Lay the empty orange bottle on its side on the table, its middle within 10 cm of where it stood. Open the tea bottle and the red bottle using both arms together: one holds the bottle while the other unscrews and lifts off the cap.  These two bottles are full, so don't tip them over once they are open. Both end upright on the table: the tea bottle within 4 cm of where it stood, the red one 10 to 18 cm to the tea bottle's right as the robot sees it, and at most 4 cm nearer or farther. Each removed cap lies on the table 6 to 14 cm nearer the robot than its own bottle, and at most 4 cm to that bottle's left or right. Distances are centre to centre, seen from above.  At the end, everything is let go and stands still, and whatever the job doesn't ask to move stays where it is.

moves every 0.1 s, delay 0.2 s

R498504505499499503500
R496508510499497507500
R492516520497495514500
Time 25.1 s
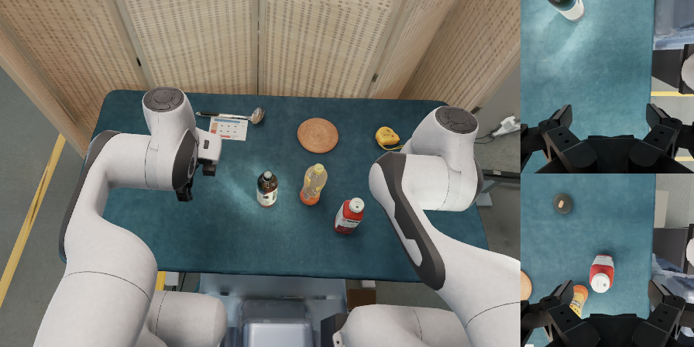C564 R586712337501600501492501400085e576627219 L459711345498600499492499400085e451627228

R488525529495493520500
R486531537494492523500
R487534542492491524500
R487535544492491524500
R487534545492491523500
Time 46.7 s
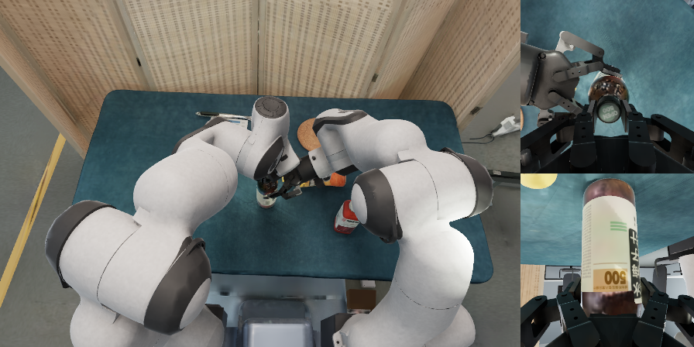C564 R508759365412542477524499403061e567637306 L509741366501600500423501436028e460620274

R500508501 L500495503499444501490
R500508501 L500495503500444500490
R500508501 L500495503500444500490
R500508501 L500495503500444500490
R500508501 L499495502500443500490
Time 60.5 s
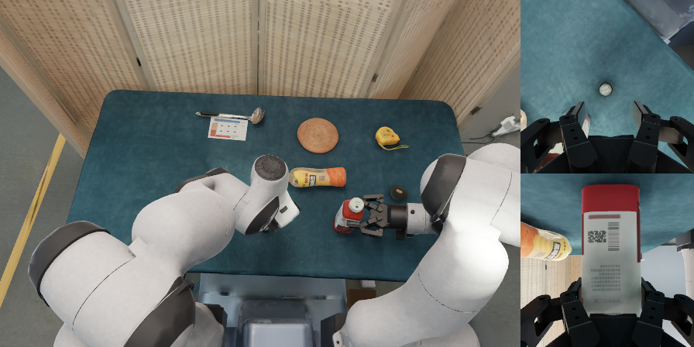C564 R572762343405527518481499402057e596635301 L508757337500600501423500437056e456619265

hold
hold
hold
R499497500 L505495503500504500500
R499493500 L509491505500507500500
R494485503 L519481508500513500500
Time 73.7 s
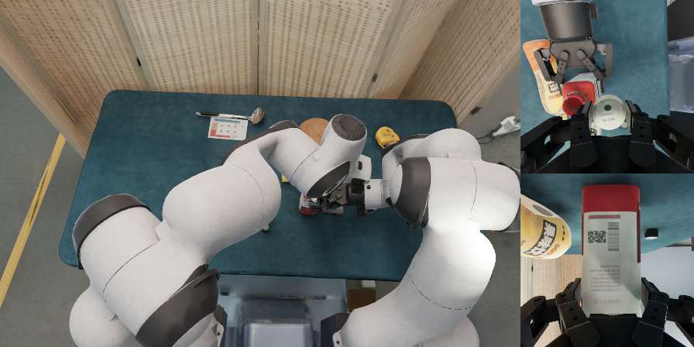C564 R543763359404528510489500401070e584636305 L545733344500600500480500402037e464620273

R515494502 L496530475501519500490
R527488500 L496535479500519500490
R536484497 L498540482500520500490
R537482495 L499537487500518500490
R539473493 L500544492500519500490
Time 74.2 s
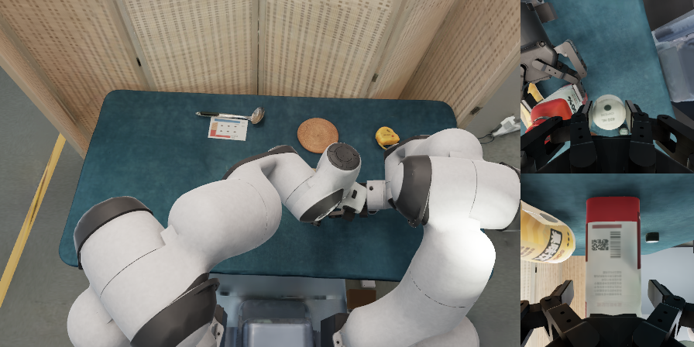C564 R546764360405528512487500401085e586637306 L544743335500600500459500409037e465620272

R539466492500497502500 L502549496499519501490
R536462491499497501500 L502549498499519501490
R531461492499497501500 L503553501499519502490
R525462492498497501500 L503555503500518502490
R520465491498497501500 L503554505500518502490
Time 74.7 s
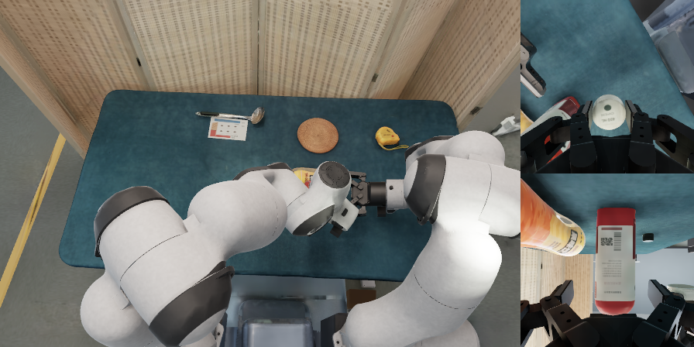C564 R560760359405528513487502401085e590636304 L543757332501600500440501420037e470621276

R515471491497497501500 L502543505500514502490
R510477491497497500500 L501538506500512501490
R506481491497496500500 L502532508501510501490
R504483490497496500500 L502528509501509501490
R503483491497496501500 L502526508500508501490
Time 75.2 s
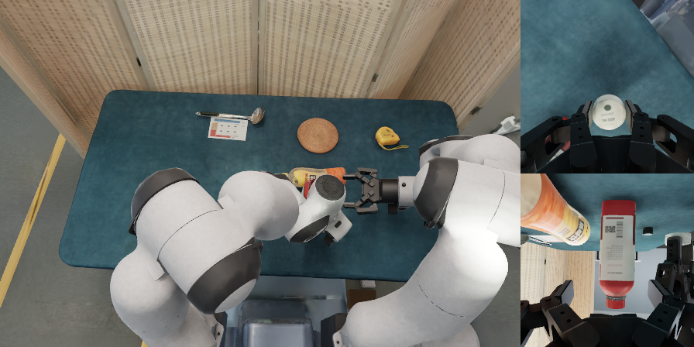C564 R566754360405528514486503401085e592634300 L543773331501600500428501430037e479626286

R503483491497497501500 L502523508500507501490
R503483491497497501500 L502521508500506501490
R504485493497498500500 L502519508500506501490
R504488495 L503518507500505501490
R502493497 L503518506500505501490
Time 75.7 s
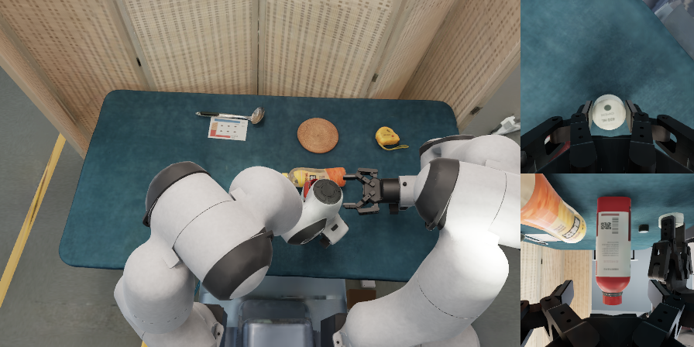C564 R566752358404527511489501401085e592633299 L543779332501600500425501434037e483629290

R500498497 L502519506500504501490
R498502497 L502516506500504501490
R498504496 L502513506501504501490
R498504497 L502511506501503501490
R499503499 L503509505501503501530
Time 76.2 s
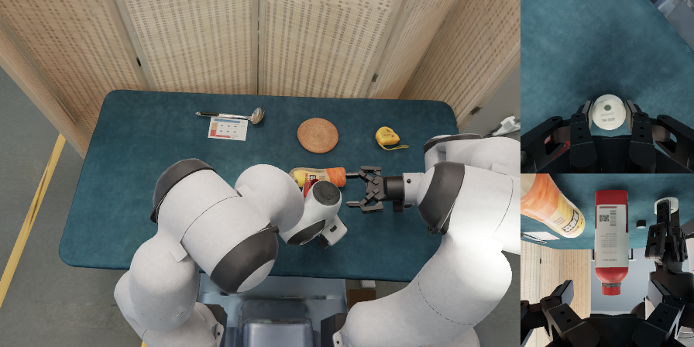C564 R567749358404528510489500401085e592631297 L543782332501600500424500435037e485630292

R500502501 L503508504500503501530
R500502502 L503508504500503501530
R500502502 L503508503500502501522
R500502502 L502507503500501501509
R500502502 L501504502
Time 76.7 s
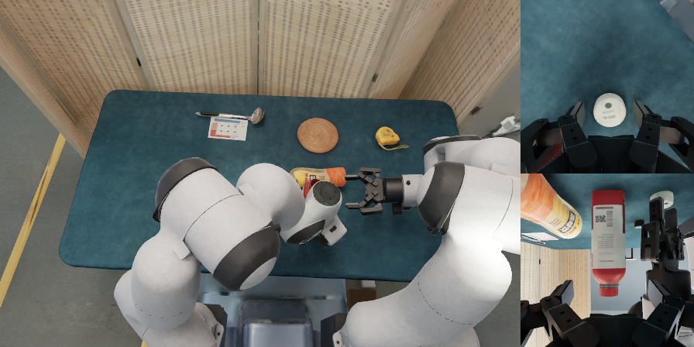C564 R567750357404528510489499401085e592631297 L543783333501600500423501437062e486631293

R500502502
R500502502
R500502502 L499497500
R500502502 L499497499
R500502502 L499497499
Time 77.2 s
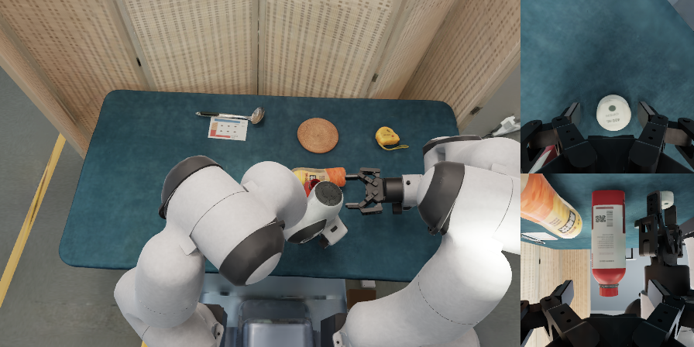C564 R567750357404528510489499401085e592631297 L544785334500600500422500437066e487633295

R500502502 L499497499
R500502502 L499497499
R500502502 L499497499
R500502502 L499497499
R500502502 L499497499
R500501502 L499497499
R500501502 L499497499
R500501502 L499497499
R500501502 L499498499
L498499498
L498499498
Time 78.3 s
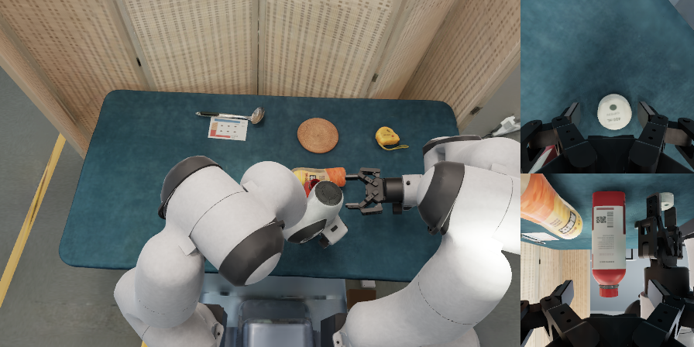C564 R567750357404528510489500401085e592631297 L544785334500600500422500437066e487633294

L498500498
L498500498
hold
hold
hold
